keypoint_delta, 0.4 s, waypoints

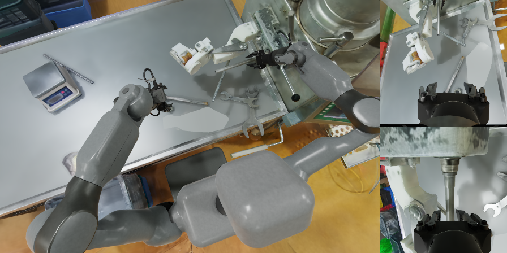R 317 941 620, -44 79 44, 28 58 -77, 38. L -92 780 339, 26 85 46, 30 38 -88, 69. Camera 1212, 0 97 25, 100 0 0

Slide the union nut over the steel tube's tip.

R518465479494485522509517479 L500500500501502496499499504
